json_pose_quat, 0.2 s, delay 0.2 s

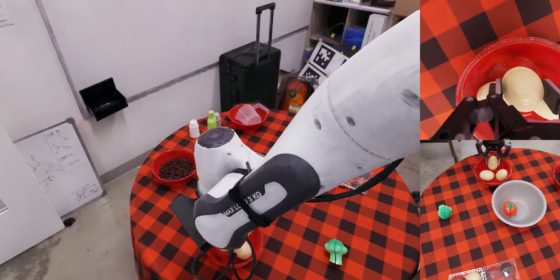R 587 214 68, -2 -3 -100, 98 -18 -1, 44. Camera 292 494 718, 59 -51 -62, -68 -73 -5
{"arm": {"position": [0.587, 0.214, 0.068], "rotation": [0.007, 0.769, 0.638, -0.016], "gripper": 0.044}}

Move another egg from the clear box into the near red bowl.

{"arm": {"position": [0.593, 0.221, 0.049], "rotation": [0.000, 0.775, 0.632, -0.001], "gripper": 0.005}}
